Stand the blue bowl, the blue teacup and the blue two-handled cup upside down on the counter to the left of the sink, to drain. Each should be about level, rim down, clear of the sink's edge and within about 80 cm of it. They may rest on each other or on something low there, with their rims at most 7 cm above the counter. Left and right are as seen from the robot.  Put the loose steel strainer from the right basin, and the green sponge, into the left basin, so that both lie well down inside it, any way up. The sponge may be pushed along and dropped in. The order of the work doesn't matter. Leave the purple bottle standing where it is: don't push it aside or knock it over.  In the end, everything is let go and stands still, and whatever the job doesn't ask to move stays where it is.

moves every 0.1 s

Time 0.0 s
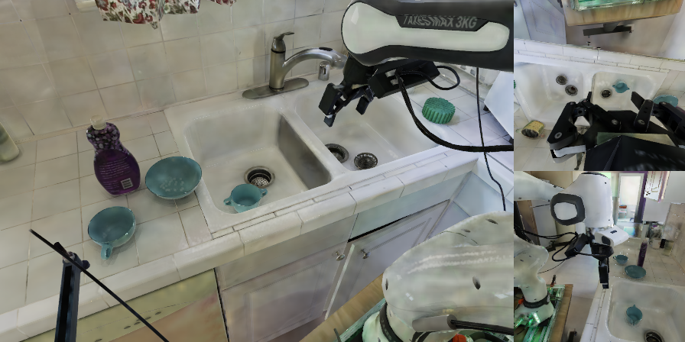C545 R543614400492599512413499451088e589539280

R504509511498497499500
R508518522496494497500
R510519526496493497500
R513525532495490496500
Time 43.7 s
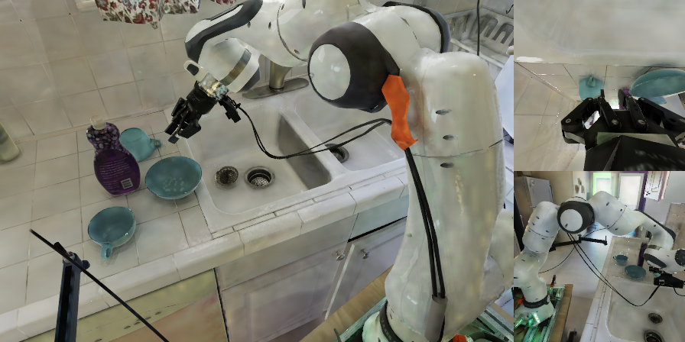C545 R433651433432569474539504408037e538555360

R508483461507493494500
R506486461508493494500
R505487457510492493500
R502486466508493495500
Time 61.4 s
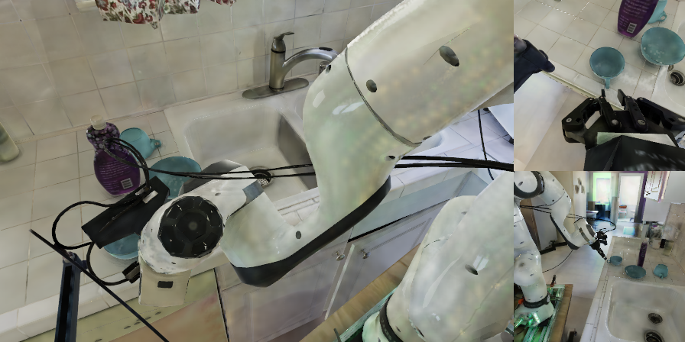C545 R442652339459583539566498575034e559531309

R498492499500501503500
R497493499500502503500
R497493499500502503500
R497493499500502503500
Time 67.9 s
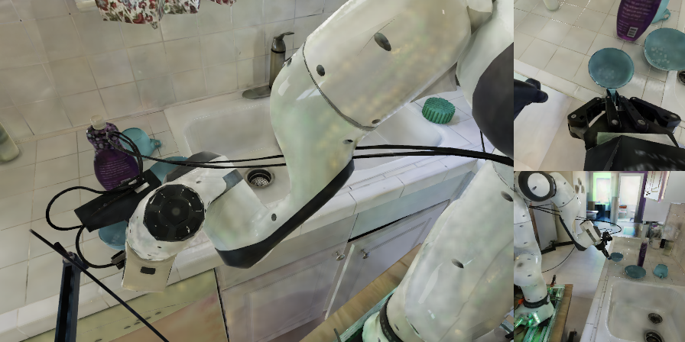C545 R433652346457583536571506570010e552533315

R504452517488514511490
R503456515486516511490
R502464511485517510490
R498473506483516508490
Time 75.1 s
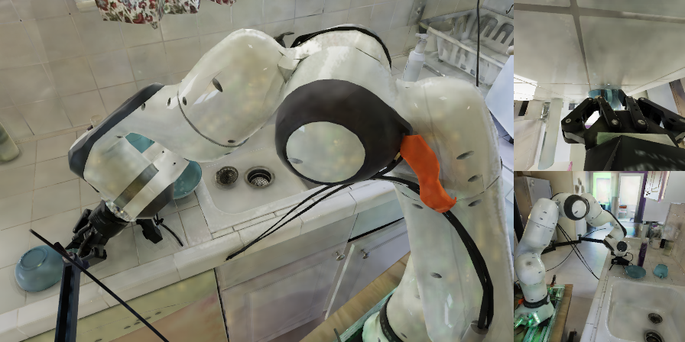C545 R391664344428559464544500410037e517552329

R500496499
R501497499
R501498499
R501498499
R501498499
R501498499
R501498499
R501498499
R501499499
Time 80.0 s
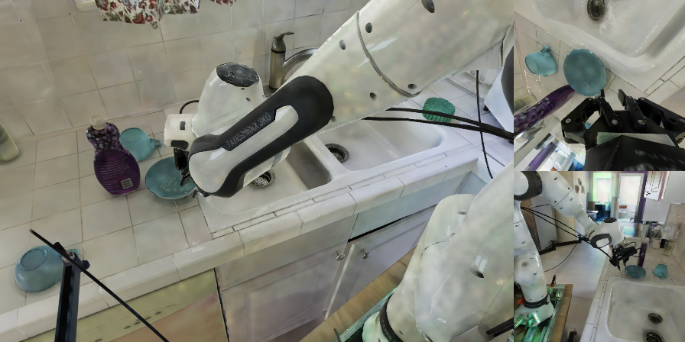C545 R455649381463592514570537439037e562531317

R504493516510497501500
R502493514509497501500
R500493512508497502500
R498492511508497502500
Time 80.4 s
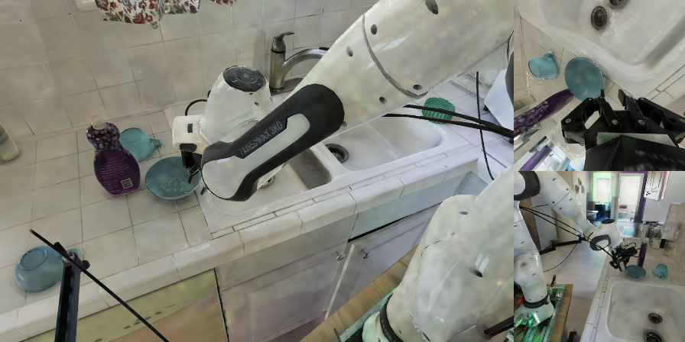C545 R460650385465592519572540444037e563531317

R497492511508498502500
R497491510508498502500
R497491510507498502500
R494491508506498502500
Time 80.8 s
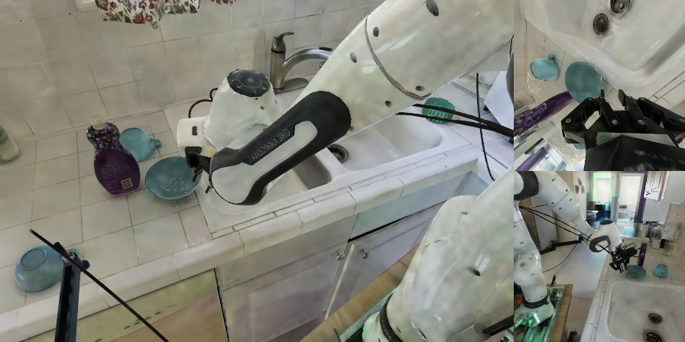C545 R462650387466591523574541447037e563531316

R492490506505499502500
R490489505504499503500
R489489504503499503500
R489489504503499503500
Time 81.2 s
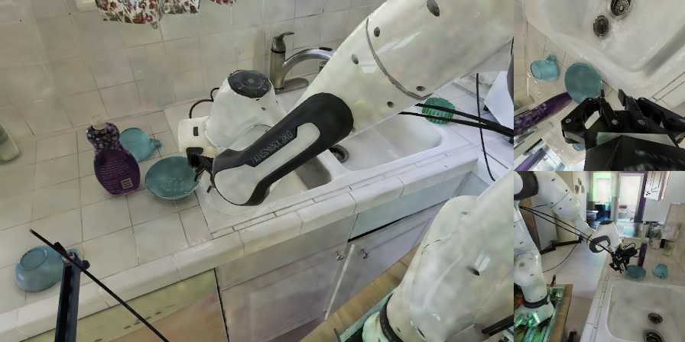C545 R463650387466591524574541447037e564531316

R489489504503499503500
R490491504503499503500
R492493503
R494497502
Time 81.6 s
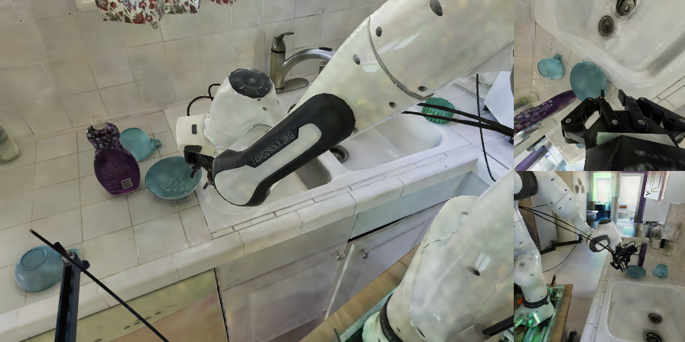C545 R461648388463589526574545449037e564531316

R496499502
R497500502
R498500502
R499501501
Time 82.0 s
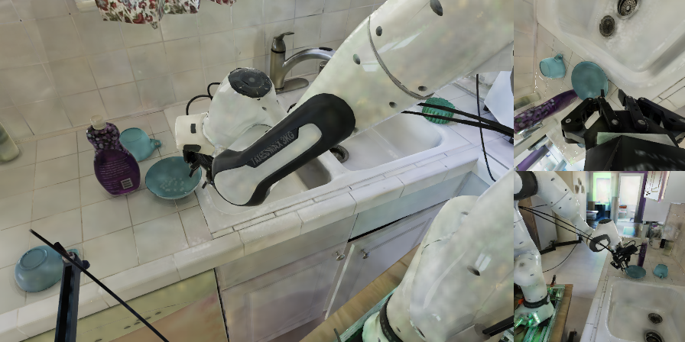C545 R460647388463589526573545449037e564531316

R499502501
R499502501
R499502501
R500502501
R500502501
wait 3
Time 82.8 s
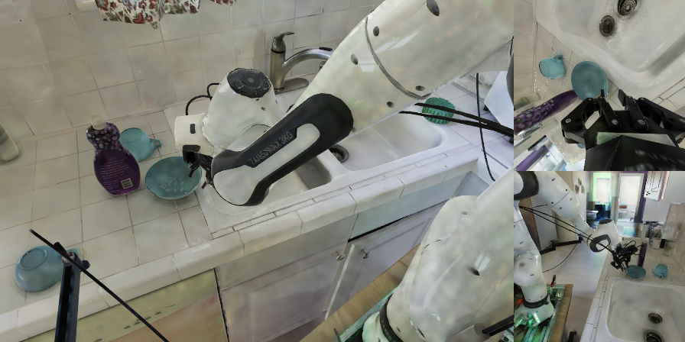C545 R460648388463589526573545449037e563531316

hold
hold
R495512504
R489525507
R485533510
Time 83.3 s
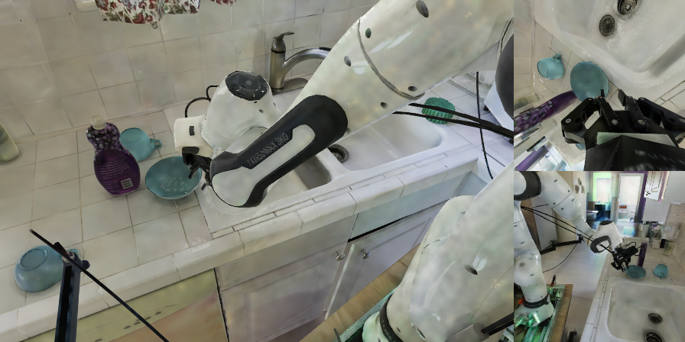C545 R459651389463589526574545449037e561532318

R483536512
R484530510
R487523509
R490513507
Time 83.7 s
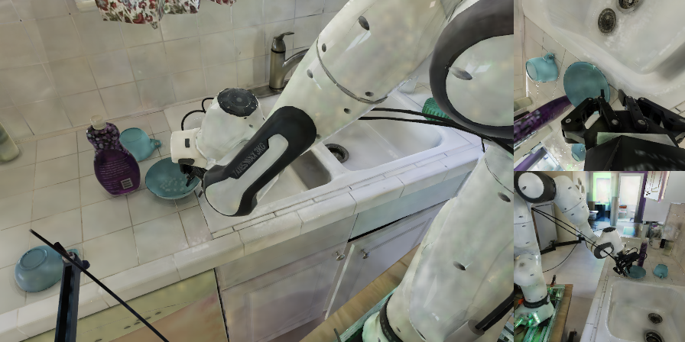C545 R456660391464590525574544449037e552534324

R493506505
R496502503
R497499502
R498499501
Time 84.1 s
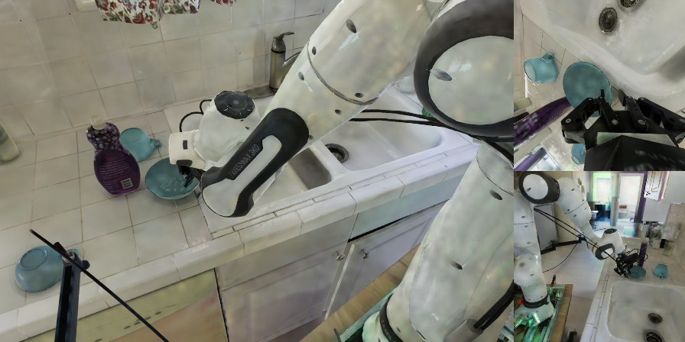C545 R455661392464590525574544449037e550534325

hold
hold
hold
R500500499500500500463
R501500499500500500463
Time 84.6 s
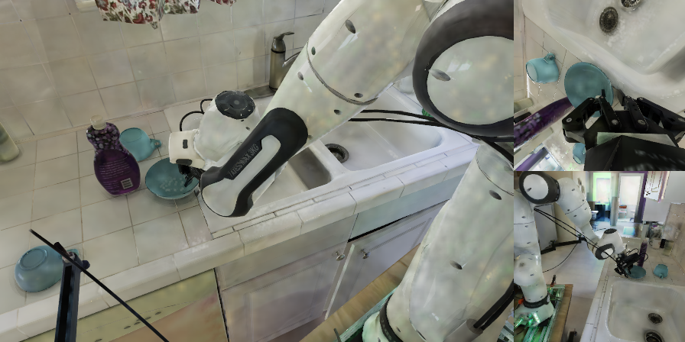C545 R454661392463589526573545449028e550534325

R501500499500500500467
R501500499500500500477
R501500499500500500486
hold
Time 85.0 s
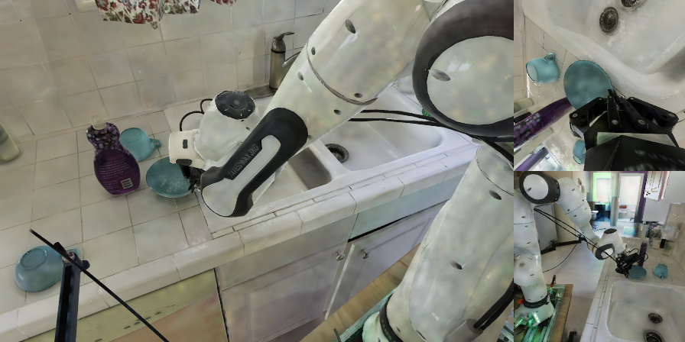C545 R454661392463589526573545449003e550534325

hold
hold
hold
hold
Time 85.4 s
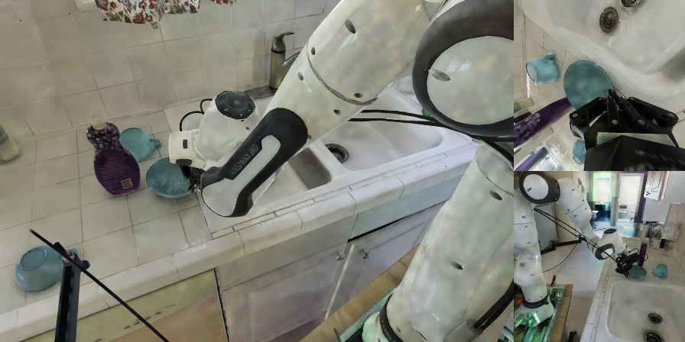C545 R454661392463589526573545449003e550534325

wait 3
R501494499
R501488499
R501475499
R501463499
R502465498
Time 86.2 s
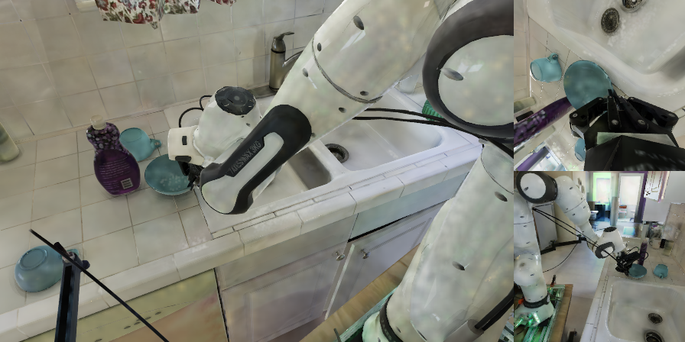C545 R454657392463589526573546449003e552534324

R502472499
R502482499
R502491499
R502495499
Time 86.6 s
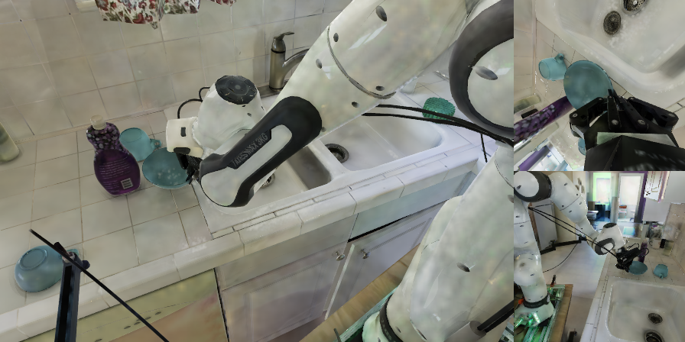C545 R454652392462589526573546449003e555533322

R502495499
R501494500
R500494501
R499495501
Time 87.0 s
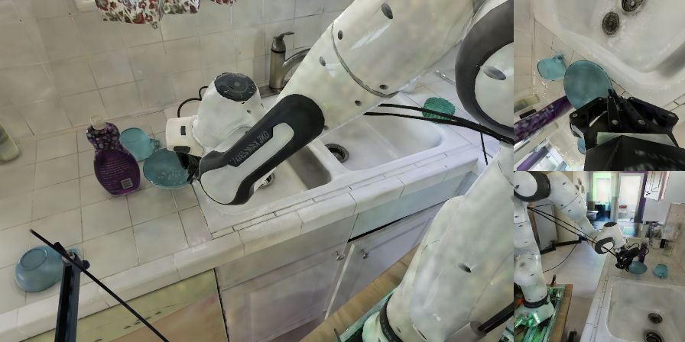C545 R455652392463589526573545449003e556532321

R499497501
hold
hold
R499502501
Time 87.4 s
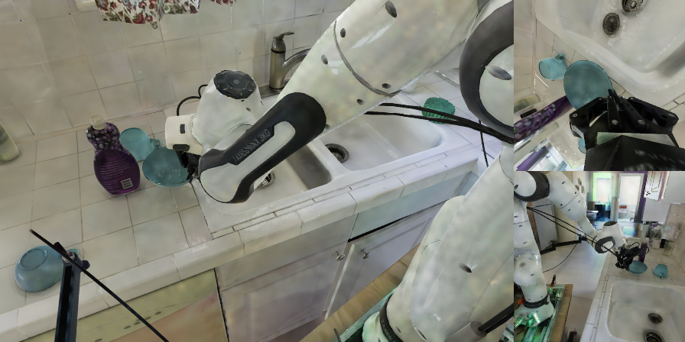C545 R454651392463589526573545449003e557532321

R499502501
R499502501
R499502501
R499502501
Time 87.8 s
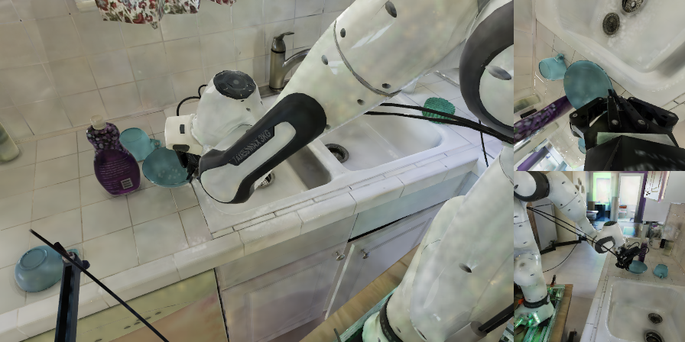C545 R454651392463589526573545449003e557532321

R499502501
R499502501
R499502501
R499501501
R499501502
hold
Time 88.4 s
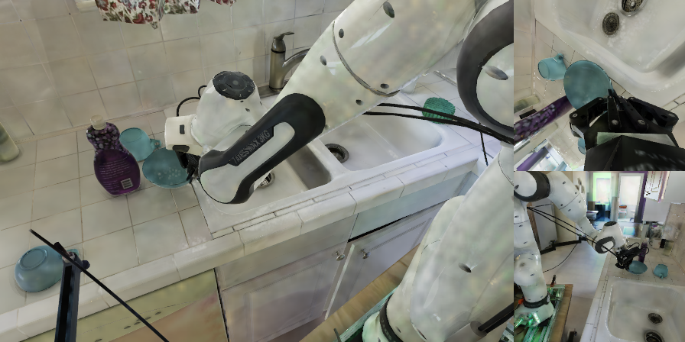C545 R454651392464590526573544449003e556532321

hold
hold
hold
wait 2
R507491491493502498497
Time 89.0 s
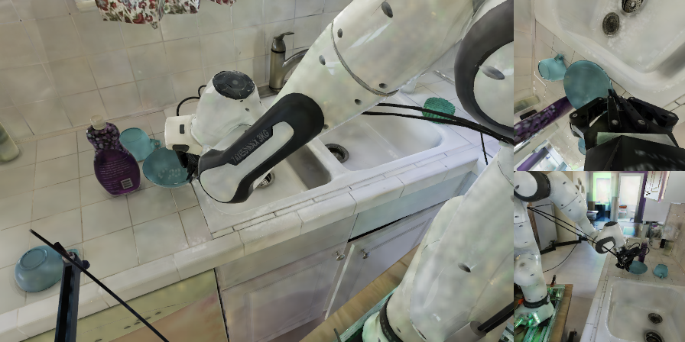C545 R454651392464590526573544448003e556532321

R515483482487505496497
R518476475480507494497
R518469471477507494497
R514468470476507494497
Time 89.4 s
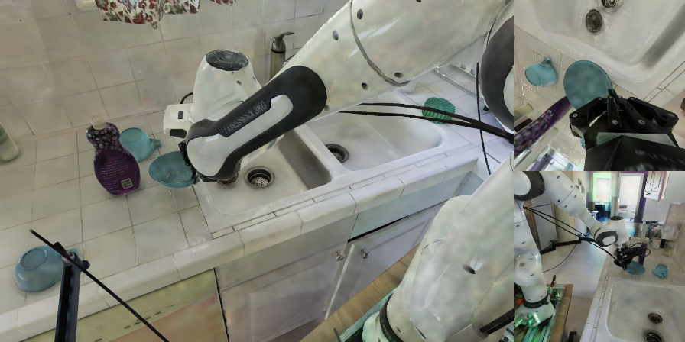C545 R458648388471595514571531437003e560532319

R511471471475507494497
R507476474475507494497
R504480476474508494497
R500482477474509494497
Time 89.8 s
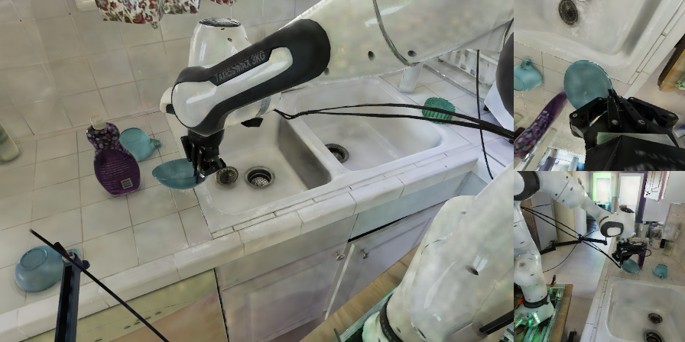C545 R462640380479597491566507425003e562531318

R496485479473509493497
R492487482473510493497
R489489484473510493497
R487490486473510493497
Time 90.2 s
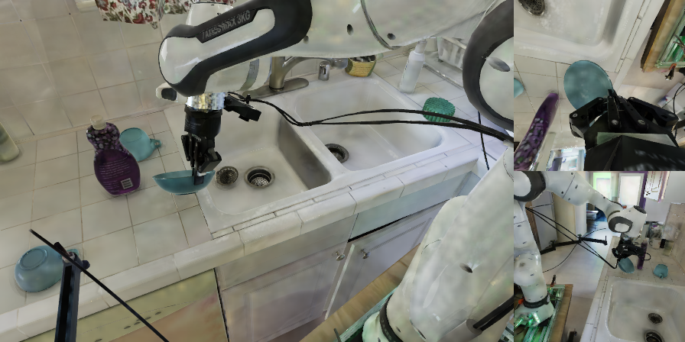C545 R462636375484594471559486421003e559532321

R486490486473509493497
R484489487473509493497
R483489488473509493497
R481489488473510493497
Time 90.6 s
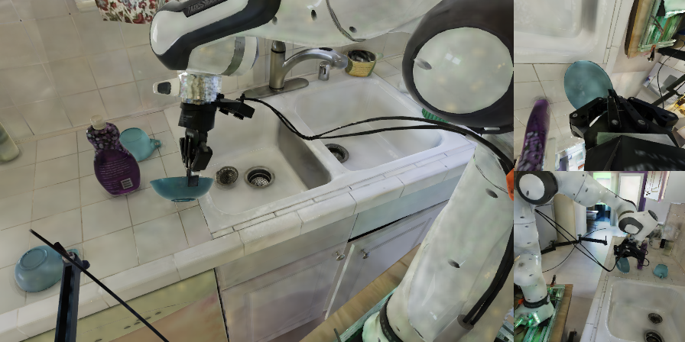C545 R460633370487584447549459423003e550535329

R480490489473510493497
R479490489473510493497
R478490490473509493497
R476490490473509493497
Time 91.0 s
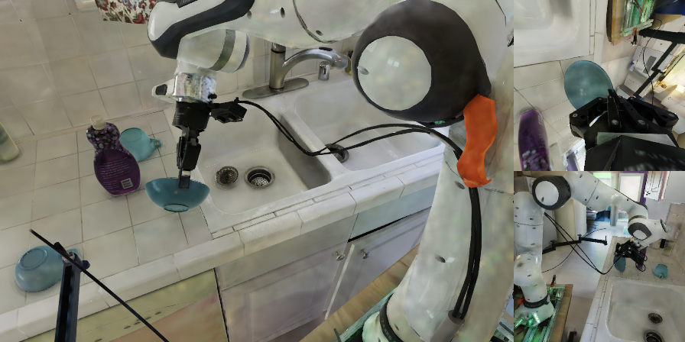C545 R456631367487569429537437432003e542540337

R475491491473509493497
R474491491472509493497
R474492491472509493497
R473492492473509493497
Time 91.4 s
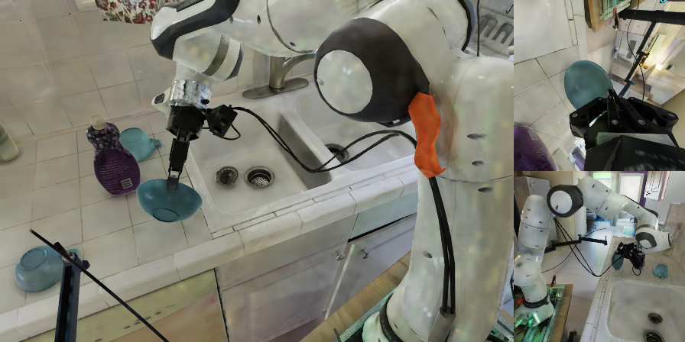C545 R451630364485552416528420446003e536546344

R472493492473509493497
R470493491473510494497
R469493491473510494497
R469494491472510494497
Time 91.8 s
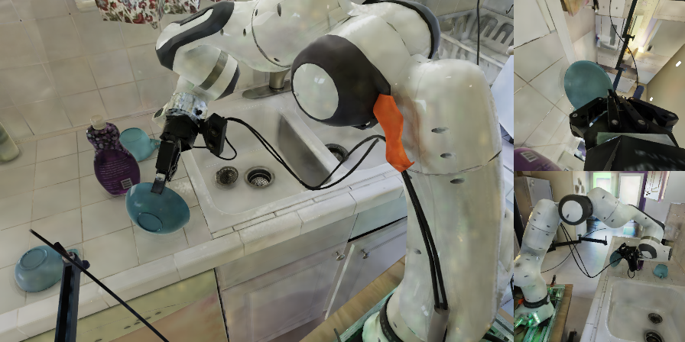C545 R443629361478528407516407468003e530553351

R469495491472510494497
R468498491472510494497
R468500491473510494497
R471505490474509494497
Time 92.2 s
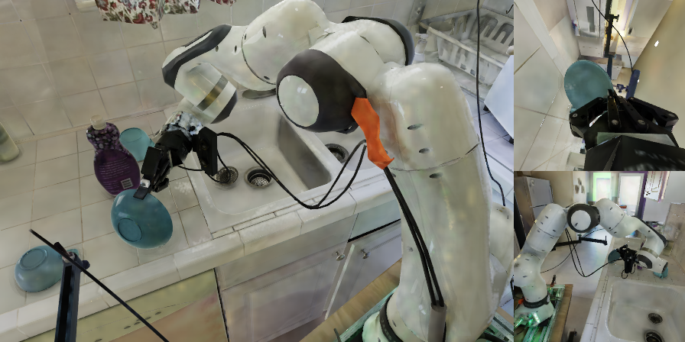C545 R434630358469506405508401491003e526560356

R474509490475509494497
R482512493482507496497
R490513496488505498497
R495511499493503499497
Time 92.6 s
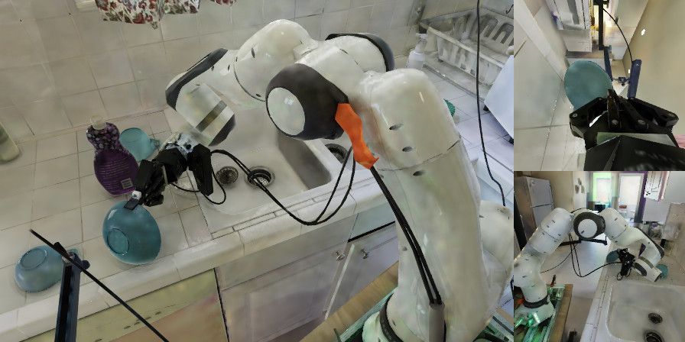C545 R429636356464493407503400506003e523566359

R497507500495502500497
R499507506498502500497
R501511510501502499497
R503515516503502498497
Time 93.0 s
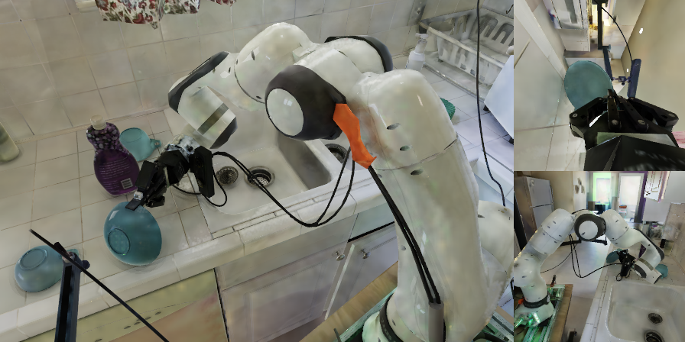C545 R430636357464491407503400508003e523567360

R505519520505501498497
R506524522509501496497
R507529523511500495497
R508530523515500493519
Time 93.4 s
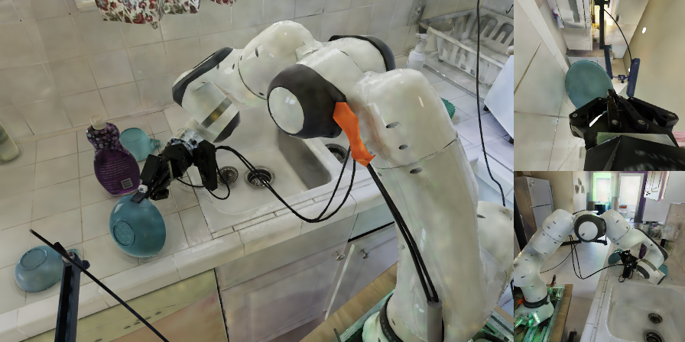C545 R431636361463494407504400505004e524568362

R509531525519500491518
R508533522522501489534
R504524514522501490525
R500519504523500490534
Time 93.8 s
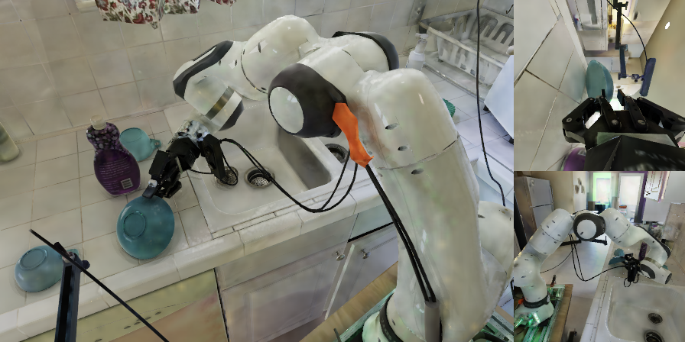C545 R434646370463516408494401485037e524566361

R498517498524500490525
R498519493525500489532
R500521490525501489523
R504527489525502489520
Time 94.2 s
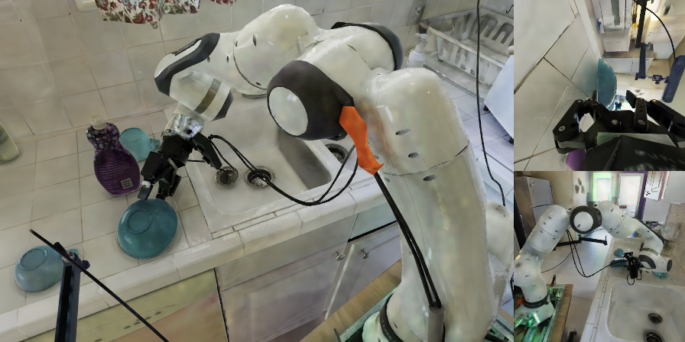C545 R432652370467541415486409462072e523561355

R506531489525502490511
R510525495524502490512
R513516500524502490508
R516508508521502491506
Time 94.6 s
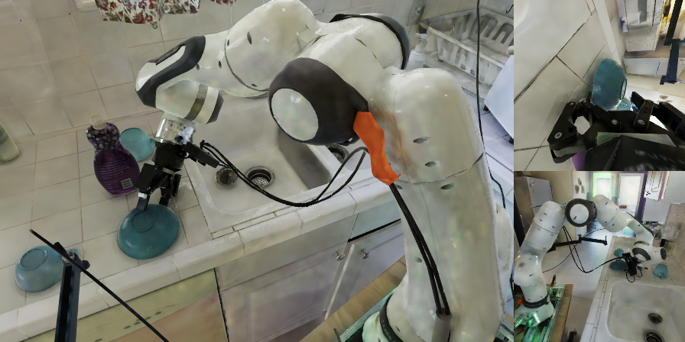C545 R431660371472563427478422441088e523556347

R518503514520502492500
R521494522513502495500
R523487527508502497500
R523475530504503498500
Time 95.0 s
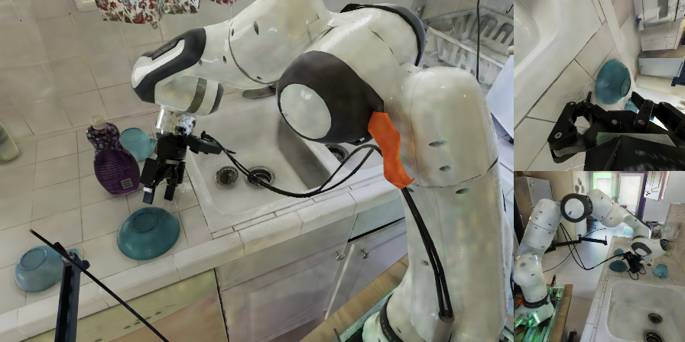C545 R434659377475573436474431432088e525553344

R522465531502502499500
R517469519
R511478509
R506490499
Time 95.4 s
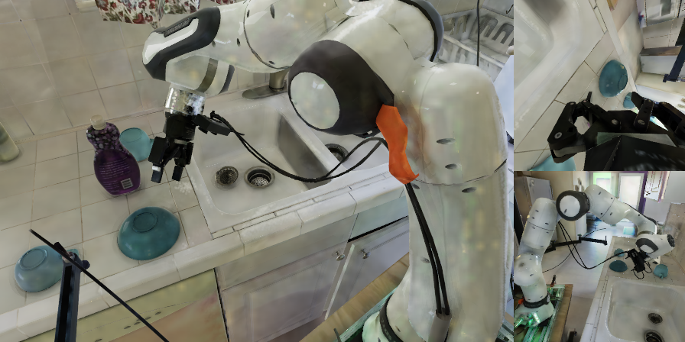C545 R439650386473574438473433431088e529550345

R504497494
R504499493
R503500493
R503500495
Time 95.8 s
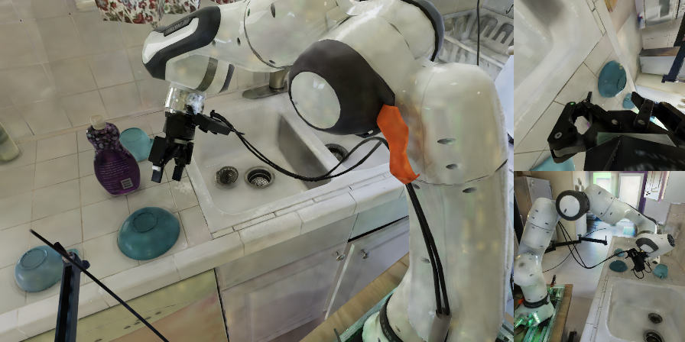C545 R440650385474574438473433431088e529550345

R502500496
R503500498
R503500499
R502500500
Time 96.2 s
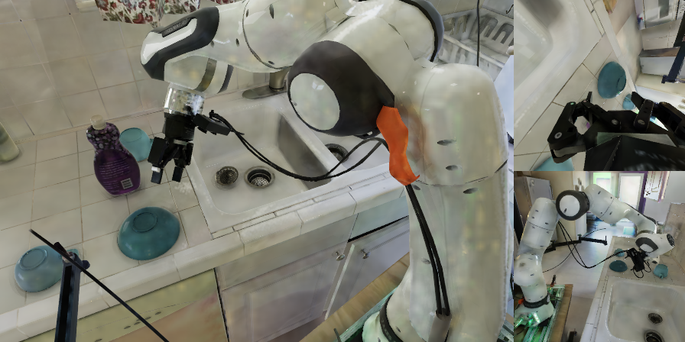C545 R440650384475574438472433431088e528550344

R502500499
hold
hold
hold
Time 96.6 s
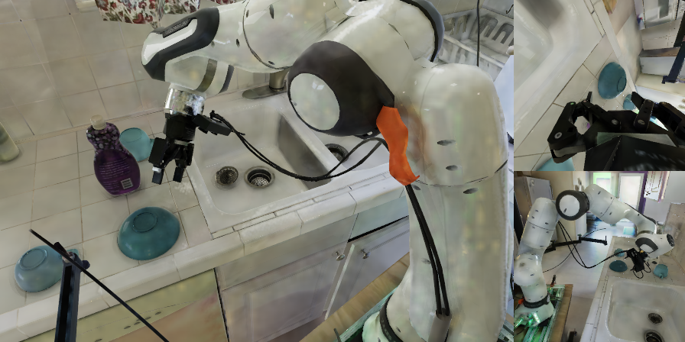C545 R440650384475574437472433431088e528550344

hold
hold
hold
hold
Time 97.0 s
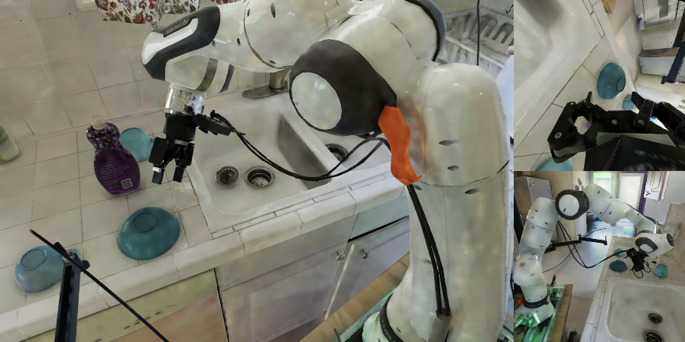C545 R440650384475574437472433432088e529550344

hold
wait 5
R513501505502505500500
R527502510503509500500
R533501510503511500500
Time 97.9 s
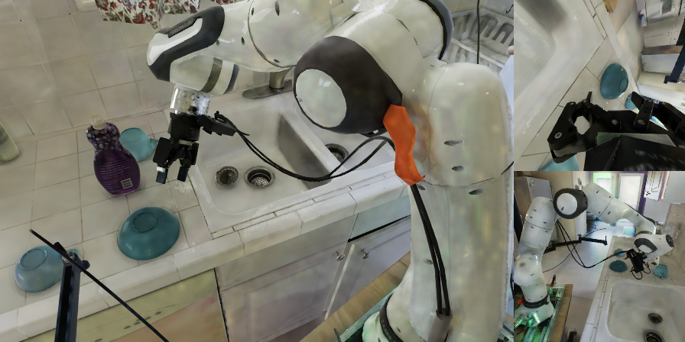C545 R444651386473575440469434432088e531548343

R540498510504513501500
R543497510505514502500
R546497511506516502500
R538496507504513502500
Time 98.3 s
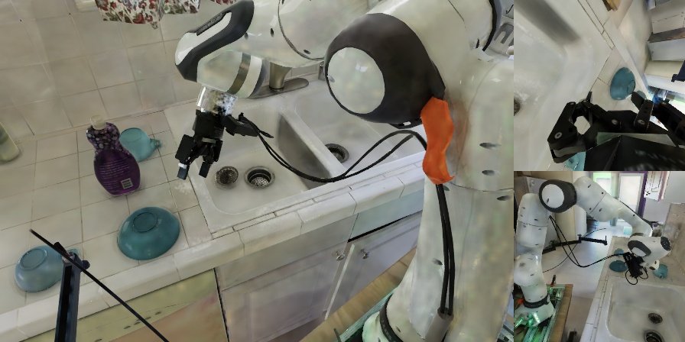C545 R454652390467578447461437433088e538543340

R539495508504513502500
R539496510505514502500
R542496514506516502500
R534496511505513502500
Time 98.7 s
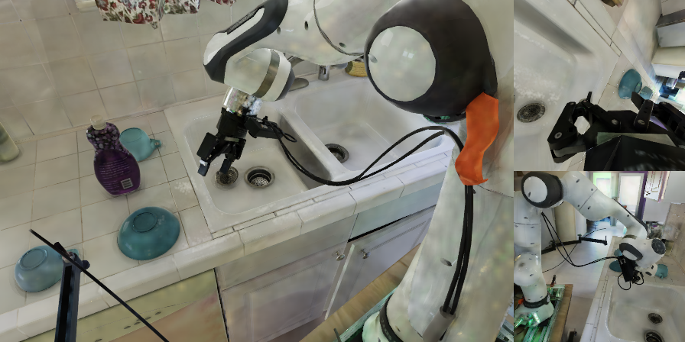C545 R468652394459580457451441436088e548537335

R535494512505513502500
R536494514506514502500
R540494517507516501500
R533494514505513501500
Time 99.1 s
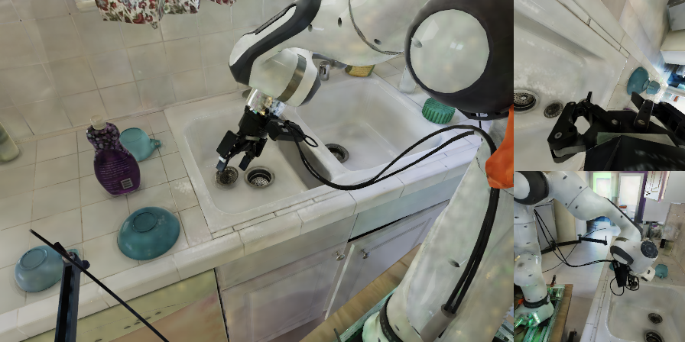C545 R479653398453582468444444439088e557534330

R535492514505514501500
R536492517506515501500
R541493520507516501500
R534492517506513501500
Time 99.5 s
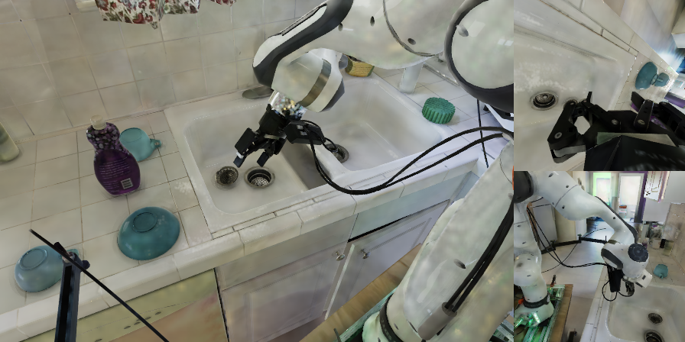C545 R490653403449583479436447444088e564532326

R536492517506513501500
R537491520507514501500
R541492523507515501500
R534491519506513501500
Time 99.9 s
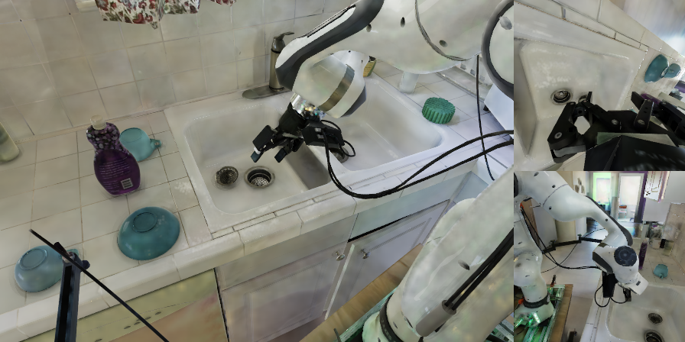C545 R501653408447584491429450450088e571531322

R536491519506513501500
R537490522507513500500
R541491525508515500500
R534491521507512500500
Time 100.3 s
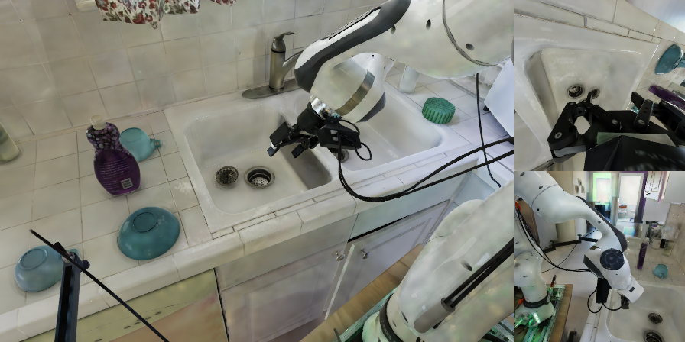C545 R510652412446584501424453455088e575531319

R536490521507512501500
R538490523507513501500
R542490526508514501500
R535490523507511501500
